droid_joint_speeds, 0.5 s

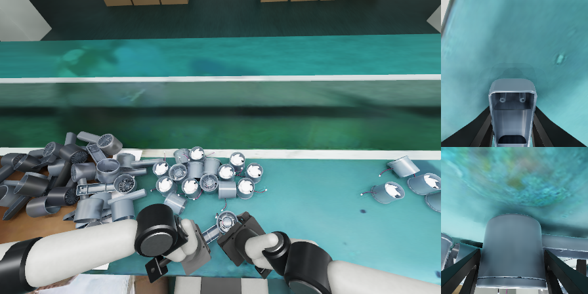R joints -48 53 -92 -119 -117 -20 -28, 304 -37 44, 40 37 -84, -68 73 0, 59. L joints -42 42 -77 -116 -106 -66 -34, 259 59 23, 5 -5 -100, 84 54 1, 32. Camera 259 -25 581, 50 4 -87, 2 -100 -3

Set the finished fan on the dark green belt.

[0.00, -0.01, 0.00, 0.01, 0.01, 0.00, -0.01, 0.50, 0.00, 0.00, 0.00, 0.00, 0.00, 0.00, -0.01, 0.38]
